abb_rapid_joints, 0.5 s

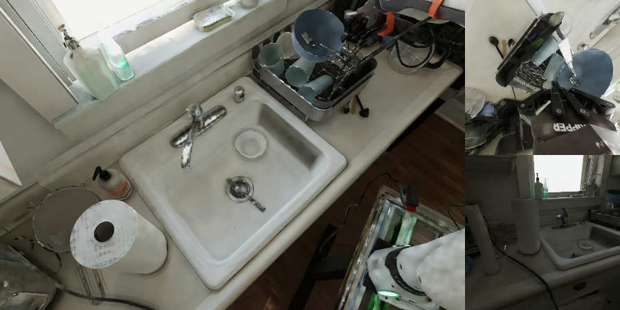R joints -32 2 -17 -107 18 129 6, 470 -461 281, 39 -10 -91, 83 47 30, 3. Camera 398 306 806, 25 -39 -88, -85 -53 -1
MoveAbsJ [-31.6,2.3,-17.2,-107.5,18.5,128.5,5.9], vmax, fine, tool0;
g_MoveTo 3.2;

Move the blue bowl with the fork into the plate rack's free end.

MoveAbsJ [-36.2,12.3,-19.5,-96.4,24.3,128.2,-2.4], vmax, fine, tool0;
g_MoveTo 0.0;
